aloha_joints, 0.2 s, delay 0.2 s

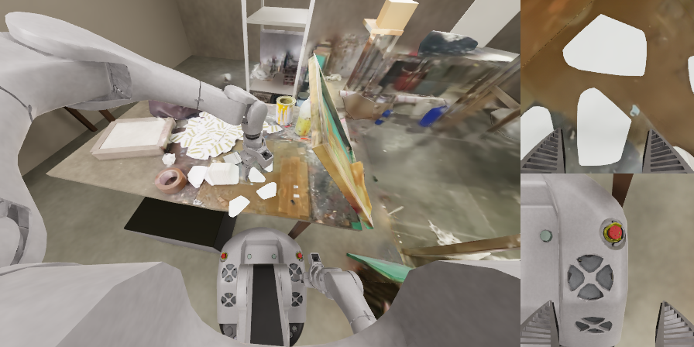R joints -95 0 0 -101 0 -54 0, 42 -229 -331, 4 0 -100, -1 -100 0, 119. L joints -43 28 117 -103 -7 22 -62, 457 44 26, 0 0 -100, -64 77 0, 97. Base. Head 0 55. Camera 52 24 609, 57 -1 -82, -1 -100 1
[-0.744, 0.489, 2.044, -1.793, -0.130, 0.390, -1.082, 0.81, -1.659, 0.002, 0.004, -1.759, 0.004, -0.935, 0.001, 0.99, 0.000, 0.000, 0.000, 0.000, 0.964]

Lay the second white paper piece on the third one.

[-0.770, 0.466, 2.092, -1.781, -0.169, 0.380, -1.041, 0.68, -1.659, 0.002, 0.004, -1.759, 0.004, -0.935, 0.001, 0.99, 0.000, 0.000, 0.000, 0.000, 0.962]
